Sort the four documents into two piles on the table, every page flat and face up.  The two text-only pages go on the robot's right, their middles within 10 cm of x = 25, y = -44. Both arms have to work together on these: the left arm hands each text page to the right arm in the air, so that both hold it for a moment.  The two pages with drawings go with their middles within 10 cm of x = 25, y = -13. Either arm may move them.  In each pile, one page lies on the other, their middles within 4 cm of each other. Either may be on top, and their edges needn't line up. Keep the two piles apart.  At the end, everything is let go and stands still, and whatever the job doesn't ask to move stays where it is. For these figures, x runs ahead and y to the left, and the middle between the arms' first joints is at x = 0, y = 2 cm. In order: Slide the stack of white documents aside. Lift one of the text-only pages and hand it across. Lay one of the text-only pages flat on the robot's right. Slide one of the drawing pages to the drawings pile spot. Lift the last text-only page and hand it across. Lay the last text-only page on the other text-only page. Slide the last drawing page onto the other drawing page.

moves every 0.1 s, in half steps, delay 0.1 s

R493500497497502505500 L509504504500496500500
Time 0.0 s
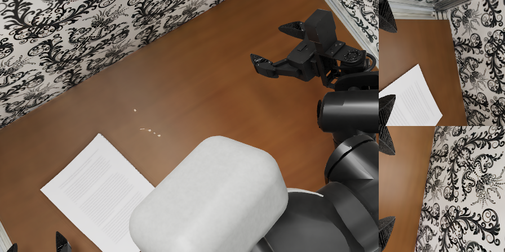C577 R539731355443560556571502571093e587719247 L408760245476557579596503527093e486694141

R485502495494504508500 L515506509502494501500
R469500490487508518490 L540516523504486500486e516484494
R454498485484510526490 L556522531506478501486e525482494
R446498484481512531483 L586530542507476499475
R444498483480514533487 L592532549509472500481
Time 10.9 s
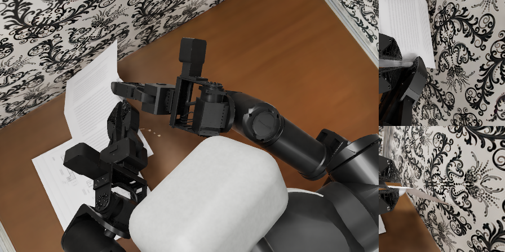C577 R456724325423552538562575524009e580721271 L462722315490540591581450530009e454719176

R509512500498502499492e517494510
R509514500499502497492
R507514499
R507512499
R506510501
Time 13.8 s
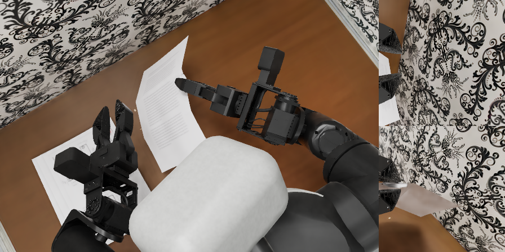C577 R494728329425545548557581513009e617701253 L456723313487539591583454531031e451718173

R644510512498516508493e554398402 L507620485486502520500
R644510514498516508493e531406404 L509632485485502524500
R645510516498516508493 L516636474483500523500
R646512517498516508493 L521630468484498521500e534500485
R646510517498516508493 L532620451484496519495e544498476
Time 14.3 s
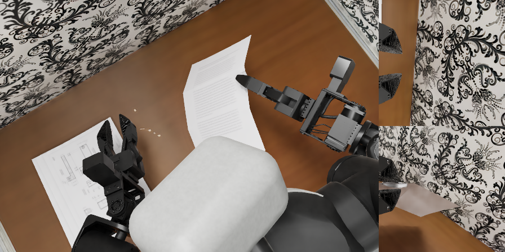C577 R529730331427539556551586506009e629678233 L454747311476542588590476536031e453717169

R646510517500518509493 L536612437485494517495
R644508518500516509493e493462462 L543602421484490515494
R643510515498516508493 L548592410485488513500
R642506522501518507493 L549576417489492510500
R640510516500516509493 L543566427490494508500
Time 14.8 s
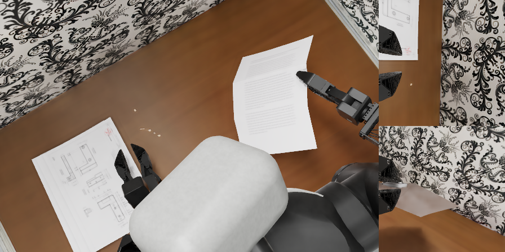C577 R564733335431534564543590499009e629666225 L459768295460543581588494547025e463715163

R621528514500514509493 L531548448490496507500
R603546515500512509493 L528536464492498503500
R570564510500506509493 L517520482
R554580507501504507493 L515516487
R533590504501504507493e486574531 L510512492
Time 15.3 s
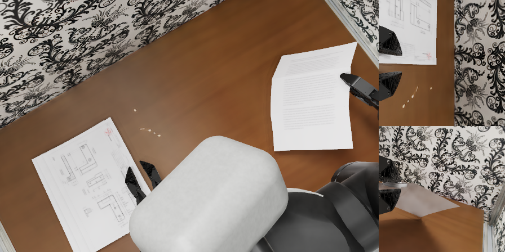C577 R591745337435530570537593494009e631668229 L463774287455544578586500550025e467714161

R522596504502502505493e479580530 L510512492
R517584506504502506493 L510512492
R520574505 L510512492
R515548505 L508510493
R508528506 L504506495
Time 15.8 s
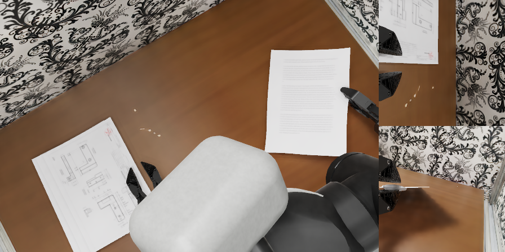C577 R598767336436529571535593494009e628683237 L464775287456545577587500550025e467714161

R501508507 L502504496
R497500505
R495494506
R493492506
R493492506
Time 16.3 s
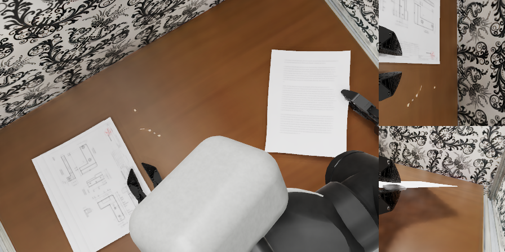C577 R600770336436529571535593494009e627685240 L464776286456545577587500550025e467714160

R493492506
R496494505
R497496503
hold
hold
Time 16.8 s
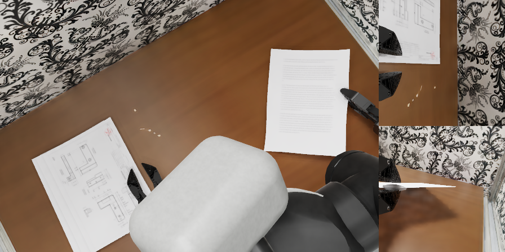C577 R599770337435528571534594495009e627685239 L464776286456545577587500550025e467714160

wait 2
R504506500500500487518 L495508496
R509512500497500474518 L491516491
R511512494495500469540 L494520495500500500495
R514512493495500467531 L500522500500500500495
R519510491495498469540 L502516505
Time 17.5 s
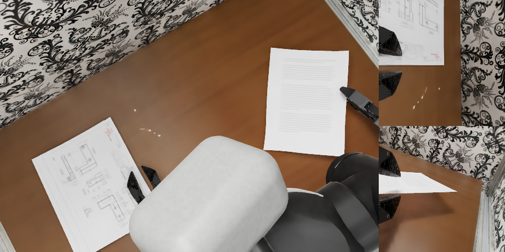C577 R600772337442540571550586493035e628682236 L464779285456546577587501549023e467714160

R527506490494498471532 L501510507
R530490492497500474519 L499502506502500501479
R528476491497500479507 L500498504502500501479
R511452494498500486493 L514480522503504499487
R495430497498500490492 L530466540503510499492
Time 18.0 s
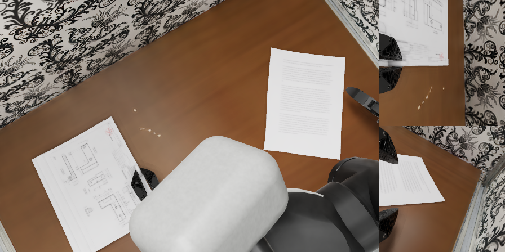C577 R606769336452554569568573490070e629674230 L465782285457546577588501548009e468714162

R460418497498496495486 L550464554503520499492
R433414498499494497490e491466463 L563470554502528501492
R407426496500490500492e487484467 L573478552502534501492
R396438496502490501495 L579480554502538501492
R383452492499486502500 L587486549502536501492
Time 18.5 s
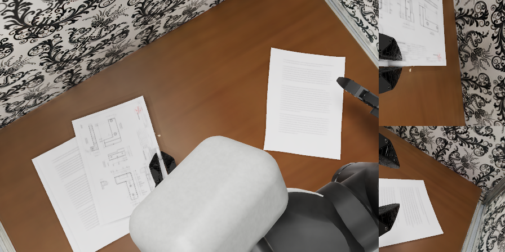C577 R591750336451556567570571493056e629666223 L481776297476546585596500527009e465717166

R377460489499486502500 L595486546502532501492
R373462489499484502500 L611494536500526500492
R370460490501484503500 L618494531500522500492
R369458492501484503494 L629500520501518498492
R369460492500484504494 L632502515503514499492
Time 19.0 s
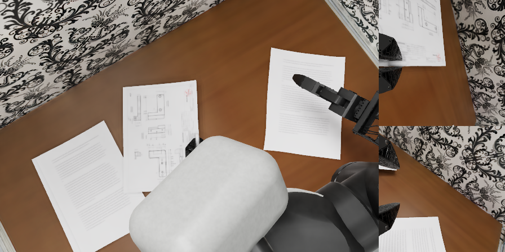C577 R560740334443556560570572500054e628669224 L507775305497546589600500503009e467720176

R369458492500484504494e499554539 L617502510501510498492
R369458492501484503500e495564548 L597498510500508500492
R366454493503484503500 L561496511
R366454493502484505500 L539500507500504500492e503506528
R370458490500484504495 L515516505e487506527
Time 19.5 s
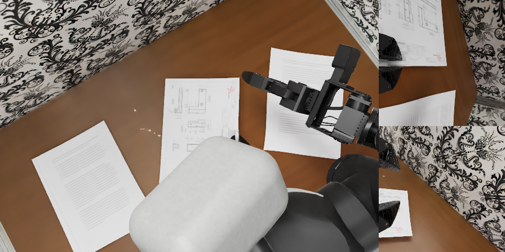C577 R529731333435555553568573509048e628682236 L531776306504546588600500495009e478722183

R372458491501484503500 L502528505
R390462491501486503495 L497526503502500501514
R409466493501488503500 L498514504
R440480496501492503500e468542545 L501500507503498499517
R461488498501494503500e474530523 L501496507500498500510e483504518
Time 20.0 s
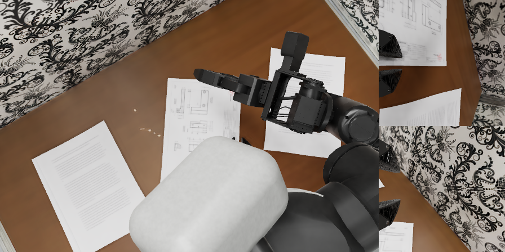C577 R503722331429553546565574516043e623696257 L532781306505546589600500494019e476723186

R485498500 L488470516500500500511e469506519
R496500500 L476446528504502502507
R500504500 L480456524504500500505
R500504500 L490484511
R502504501 L495500502
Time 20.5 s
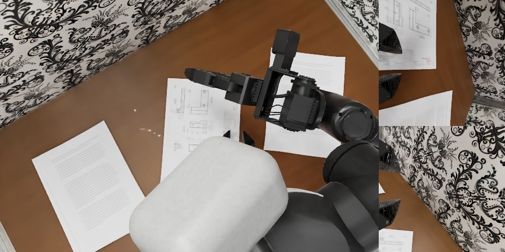C577 R499721331427552544564575517043e620699259 L530775310505545589600500494031e472723189

L497500503
L497500503
L498500504
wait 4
L487498500499496497500e503498493
L451498497499484493500e509494471
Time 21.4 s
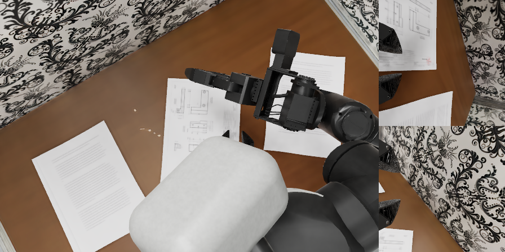C577 R499721331428553544565575517043e620699259 L529775310505545589600500495031e472723187

L399500489499470488500e516488441
L350506472499458488500e521480417
L306512448500450491500e523470403
L285516418499450497500e522460396
L281516396495454506500e518452398
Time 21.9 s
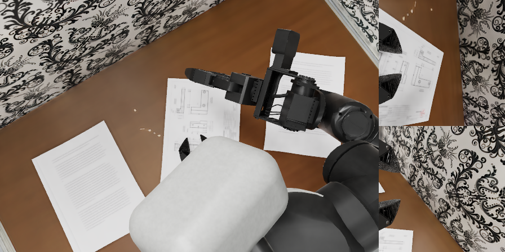C577 R499721331428553544565575517043e620699259 L496775304481546587596492525031e476719173

L304508391495462511500e517450411
L344496403499472513500e512456431
L404496431498484510500e506470454
L461496469500494504500e503486479
L493496492
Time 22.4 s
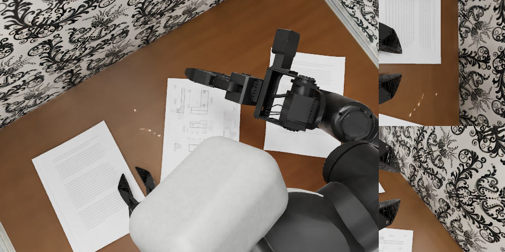C577 R499721331428553544565575517043e620699259 L459777283457546578588500548031e479709155

L499496497
hold
hold
hold
hold
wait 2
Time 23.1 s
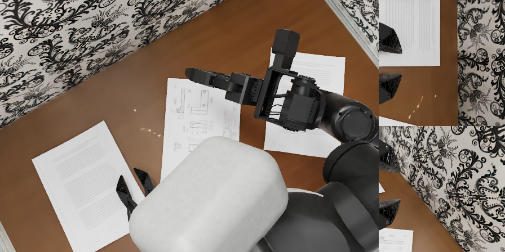C577 R499721331428553544565574517043e620699259 L458776283457545578588500548031e479709155

hold
L503518503500498500488
L508534506500498500488
L509532504498500499491e476516518
L506520505e465514513
L504506506499502502479
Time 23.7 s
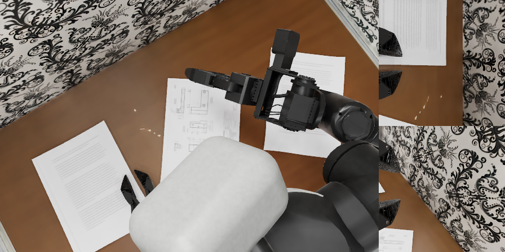C577 R499721331428553544565574517043e620699259 L459781283456546578587500549021e478711157

L505502504500500500479
L502502501500500500486
L500502500500500500492
L501500503500500500492
L501500503500500500492
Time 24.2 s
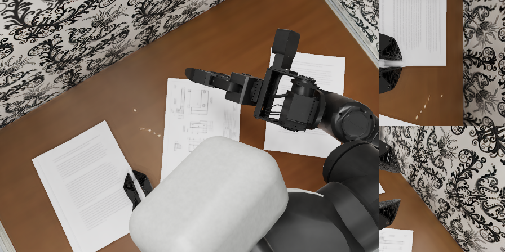C577 R499721331428553544565574517043e619700260 L460782283457545578587500549009e476712158

R480498491 L490474526501504498492
R459496483500496500500 L480446552502510496492
R444486478501494503500 L470420579507512490492
R445484481501494503500 L470416583509512486492e444520529
R443486480 L477406582513512482492e447520533
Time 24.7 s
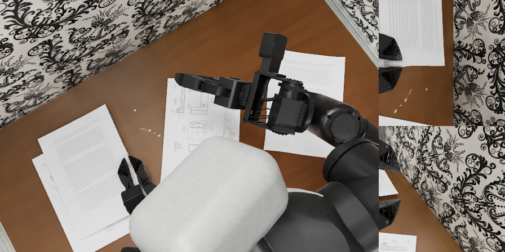C577 R492721328427554543565574518043e615704262 L457772294465547581590493543009e471713160

R443488480501496503500e446540512 L485400579514512480492
R442486478 L497392565513508477492
R443486480501496503500 L503384554514504475492
R443486480501494503500 L515374540514502474492
R445486481502494501500 L520372529513502473492e492512532
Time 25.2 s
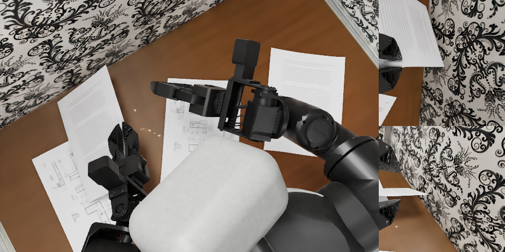C577 R479719323426553540564574520043e603712266 L458747310482544588589470534009e465717168

R445486481 L519382520512502475492e488512532
R444486478501494503500 L516394518511500481492
R440506496 L509426513507500485492
R437526522 L507450510506500492492e477506520
R444530525e448516513 L498480504e462500507
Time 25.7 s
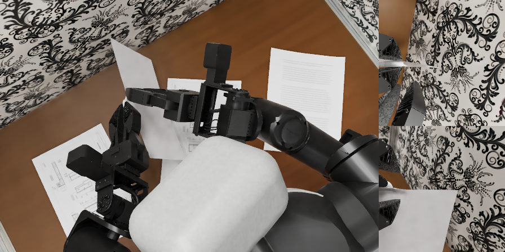C577 R466720320424553538563574523043e591718269 L463723314491540591582451530009e465720175

R453524520 L504492502
R467514513499500502486 L502500501
R478506510500500500486
R487500505502500501478 Le473498501
R489498504501500503484 Le470496499
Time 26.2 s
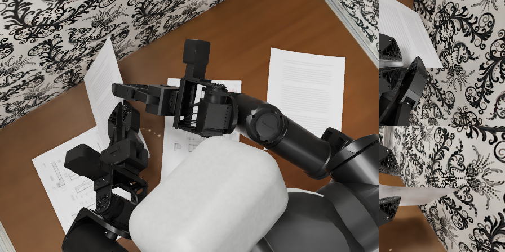C577 R458726324424554538564574522031e583720271 L463721314491539592581450530009e461720176

R493498501499500502472e503496517
R495498502500500500478e507494519
R499500502503500499487
R501502503501500498491
R501502503500500500491
